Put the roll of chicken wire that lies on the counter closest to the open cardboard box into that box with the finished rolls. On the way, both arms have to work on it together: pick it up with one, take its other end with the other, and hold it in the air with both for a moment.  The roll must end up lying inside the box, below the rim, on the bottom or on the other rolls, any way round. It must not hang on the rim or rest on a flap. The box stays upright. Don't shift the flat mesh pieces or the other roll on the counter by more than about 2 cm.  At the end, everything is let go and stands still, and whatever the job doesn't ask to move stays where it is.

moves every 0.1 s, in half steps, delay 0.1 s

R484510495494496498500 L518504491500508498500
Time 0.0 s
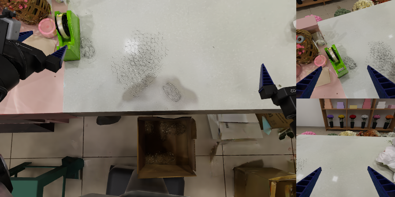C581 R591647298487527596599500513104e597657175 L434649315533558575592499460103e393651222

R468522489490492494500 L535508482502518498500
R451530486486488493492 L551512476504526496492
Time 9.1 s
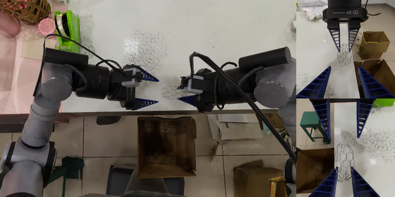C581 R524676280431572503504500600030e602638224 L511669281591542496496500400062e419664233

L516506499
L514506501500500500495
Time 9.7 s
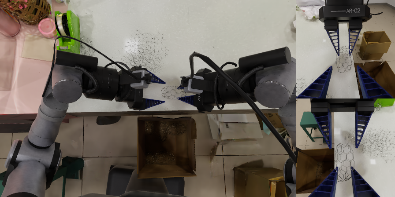C581 R524676281431572503504500600030e602638224 L516671281590542496496500400056e422665233

L510504502
L508504502500500500494e494496504
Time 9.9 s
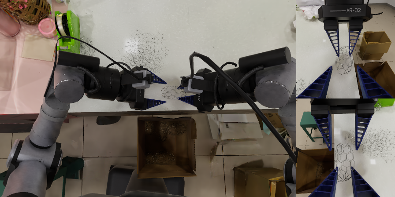C581 R524676281431572503504500600030e602638224 L517672281590542496496500400056e423665233

L504502502500500500494e490494504
L498502502500498500488
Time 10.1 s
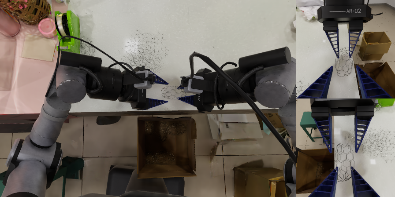C581 R524676281431572503504500600030e602638224 L518672281591542496495500400052e422665233

L500500502500498500488
L498502502500500500488
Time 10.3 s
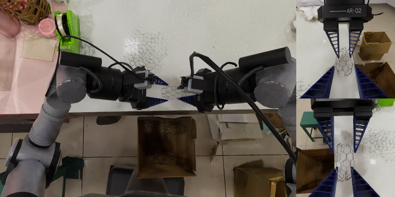C581 R524676281431572503504500600030e602638224 L518672281591542496496500400044e422665234

L498500502500500500488
L498500502500498500488
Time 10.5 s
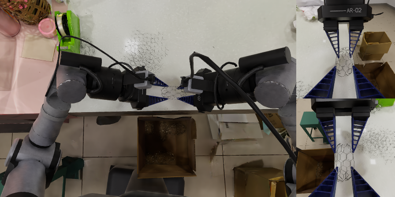C581 R524676280431572503504500600030e602638224 L518672281591542496495500400036e422665233

L500500500500498500488
L500500500500500500490
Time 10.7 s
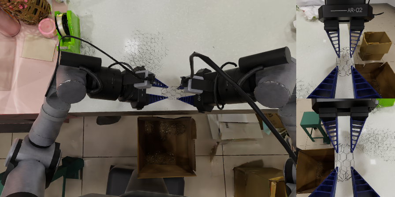C581 R524676280431572503504500600030e602638224 L518672281591542496496500400030e422665233

L500500500500500500494
L500500500500500500494
